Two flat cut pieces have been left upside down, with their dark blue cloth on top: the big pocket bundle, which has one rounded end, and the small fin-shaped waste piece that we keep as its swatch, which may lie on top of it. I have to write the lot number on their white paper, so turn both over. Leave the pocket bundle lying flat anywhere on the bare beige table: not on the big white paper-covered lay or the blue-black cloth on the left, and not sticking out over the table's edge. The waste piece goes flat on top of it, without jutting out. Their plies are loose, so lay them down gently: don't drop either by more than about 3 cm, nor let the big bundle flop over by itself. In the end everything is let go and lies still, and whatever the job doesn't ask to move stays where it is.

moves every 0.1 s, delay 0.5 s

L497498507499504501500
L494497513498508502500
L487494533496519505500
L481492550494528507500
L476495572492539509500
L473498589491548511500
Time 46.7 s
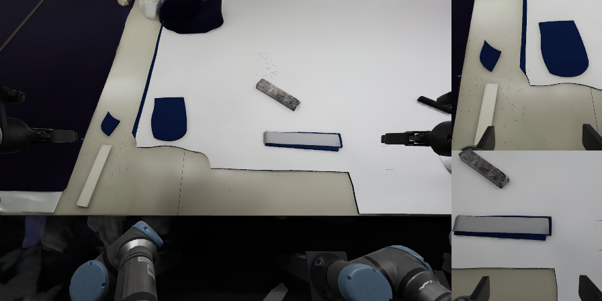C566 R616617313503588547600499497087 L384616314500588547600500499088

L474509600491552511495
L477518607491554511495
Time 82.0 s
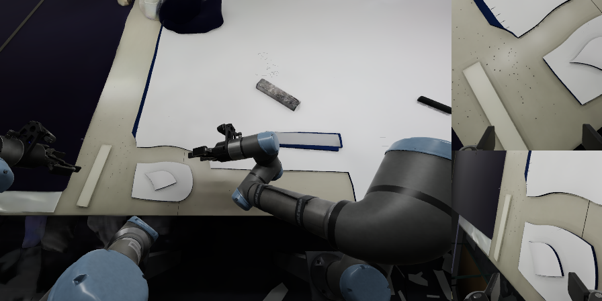C566 R465675323414551505551585516070 L362658311515597521581500441088

hold
hold
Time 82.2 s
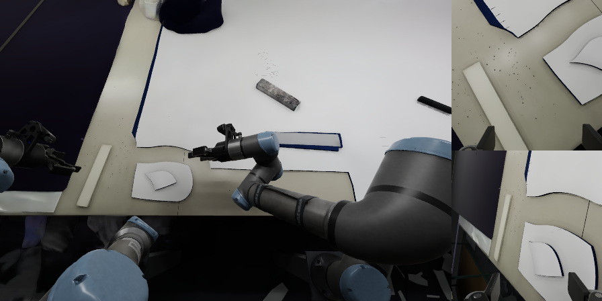C566 R465675323414551505551585516070 L362658311515597521581500441088

done
